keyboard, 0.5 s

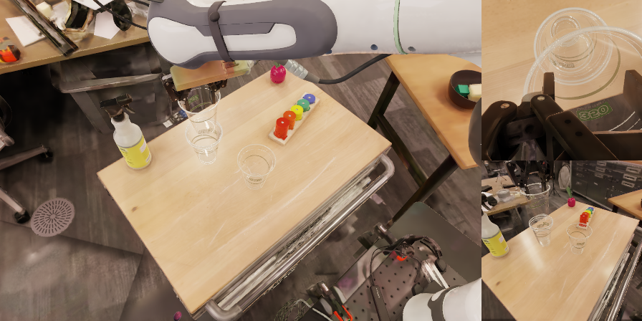R -89 542 497, 0 100 -1, -92 0 -39, 56. Camera 768, 0 84 54, 100 0 0

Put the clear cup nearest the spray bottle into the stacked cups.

> f59 k1 j2
